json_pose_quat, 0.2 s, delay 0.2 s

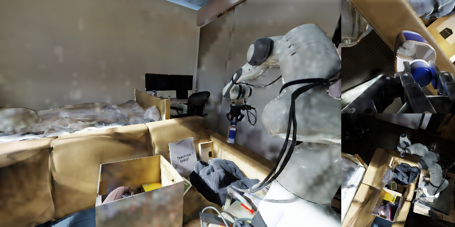R 481 -484 412, -1 2 -100, 71 70 0, 30. Camera -33 455 766, 81 -51 -27, -53 -85 1
{"arm": {"position": [0.481, -0.484, 0.412], "rotation": [0.010, -0.387, -0.922, -0.006], "gripper": 0.030}}

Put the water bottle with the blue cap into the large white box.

{"arm": {"position": [0.482, -0.486, 0.412], "rotation": [0.001, -0.383, -0.924, 0.000], "gripper": 0.000}}
